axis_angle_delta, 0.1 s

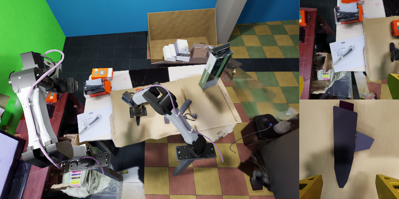R 303 17 73, 6 0 -100, 7 -100 0, 57. L 269 330 511, 48 3 -88, 2 -100 -2, 93. Camera -195 -36 1136, 50 -3 -86, -9 -100 -2

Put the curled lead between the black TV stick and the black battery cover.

right position: -0.3 -5.3 2.0; rotation: -0.06 0.17 0.98 8.8; gripper: 5.9
left position: 0.0 0.0 0.0
